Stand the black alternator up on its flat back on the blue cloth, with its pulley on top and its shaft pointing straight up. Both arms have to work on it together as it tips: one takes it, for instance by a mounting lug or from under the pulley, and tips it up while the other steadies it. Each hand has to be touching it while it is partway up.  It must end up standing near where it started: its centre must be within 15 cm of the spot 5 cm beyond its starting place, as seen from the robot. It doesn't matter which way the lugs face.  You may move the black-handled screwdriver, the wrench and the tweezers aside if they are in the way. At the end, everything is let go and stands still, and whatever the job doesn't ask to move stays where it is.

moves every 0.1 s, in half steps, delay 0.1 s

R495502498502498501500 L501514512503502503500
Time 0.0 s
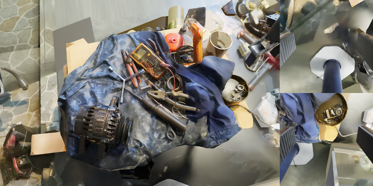C568 R585627327500600494593502538074e629593288 L392611239501600495542504591074e431588210

R493510490501496503500 L503528523507504508500
R478514486504492506500 L508560545514508513500
R469520481506488507500 L511586567520510518500
R457524474508484510500 L519612579525514522500
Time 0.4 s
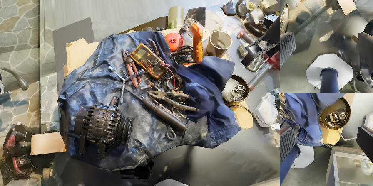C568 R580628327496600499591505541074e629595286 L392621250491599506546498589074e436596203

R450528471509482513500e519524469 L524626588530518527500e534594386
R445532466511480514500e546514477 L532632585531522529500e514596359
R447534467513480515500 L528632574530528531500
R450536466513478515500 L534618555531530527500
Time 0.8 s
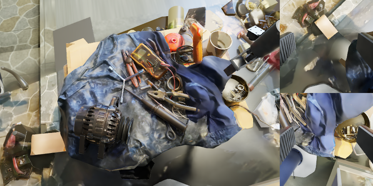C568 R563633321479598507584514553074e638591285 L396644272474590535561487578074e442612180

R476538471515478507500e638342574 L537606539532532526500e482554338
R471536472515480507500 L542586519531534523500e462538333
R462532472516478509500 L540572499531536523500
R455532469517478512500e518406537 L546550481531536519500
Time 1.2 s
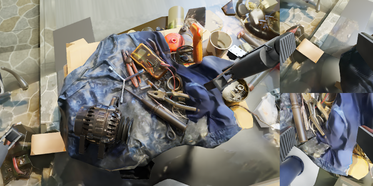C568 R552639316468594514573515567074e658568296 L403658281471570565580481557074e440620149

R454532466516480514500e503424532 L551540466530538516500
R453530463516478514500 L556522455531538514500
R451532458514478513500 L561514442529538513500
R450532455514480513500 L568506437525536512500
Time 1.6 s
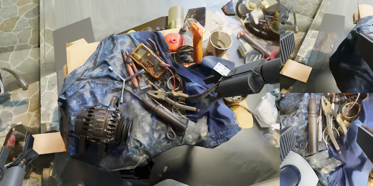C568 R539644309454587520561514578074e658556302 L414659276485547587594479528074e436618121

R449534453514480513500 L574504435524534511500e490468401
R448532450516478514500 L582500436520532509500
R449532448513478515500 L588504437517530510500
R452530447513478515500 L592502447516524509500
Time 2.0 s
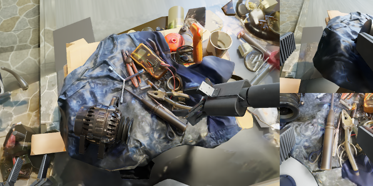C568 R526647302440577522547511588074e653558303 L430656265504530595599485501074e437613104

R453530448513480515500 L597506452512520508500
R455530444513482515500 L603508461507518508500
R456528447511482514500 L604514468505516509500
R461526451510482511500 L600514478503514508500
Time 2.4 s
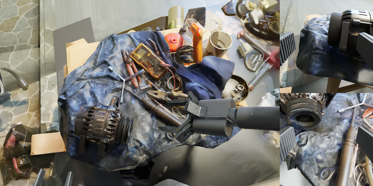C568 R515650292428566520532506594074e650568299 L450656257514524596599494487074e447611098

R465524460510486511500 L593518483501512507500
R470522464508488510500 L580514488502510505500
R479522469506490507500 L568514491500508504500
R488518477504494502500e491516491 L549510494
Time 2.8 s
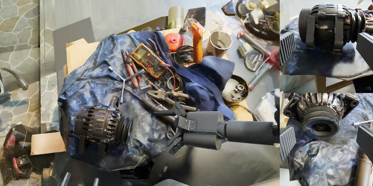C568 R507652286421558518523501597074e648575296 L465659255519524595598500480074e455610097

R496514485502496501500 L533506495
R501510489 L520504496
R506512496 L511502496
R506510496 L508502497
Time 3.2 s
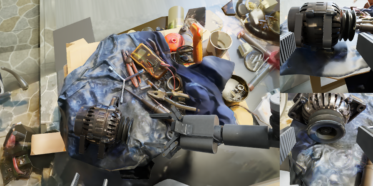C568 R505653285419557517521500598074e647577295 L468660255520524595598500480074e458610097

R506510496 L507502499
R506510496 L505502498
R506508496 L506502496
R505506498 L505502498
R503504499
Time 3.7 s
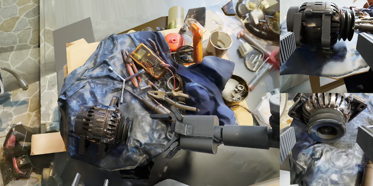C568 R505653284420557517521501598074e647577295 L469660254520524595598500479074e458610097

hold
hold
hold
R500510500 L500504504499502502478
R499518502 L500508509499502502478
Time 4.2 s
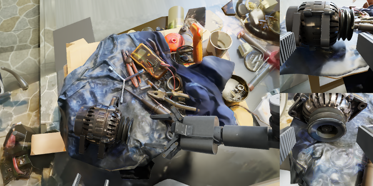C568 R506654284420557517521501598074e647578294 L470661254521525595598500479069e458610097

R497536503 L502516519500502500485
R492550503 L504524526
R488558501 L504526535
R486560502 L503524537
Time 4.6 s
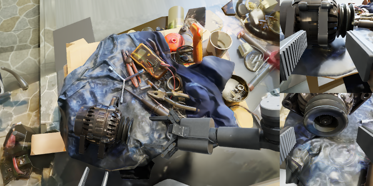C568 R505664285420557517521500598074e645582292 L471666259522525594597500477051e458613102

R481558502 L504520539
R479556503 L506518540501500503500
R477550503 L507514538
R475546502 L506512536
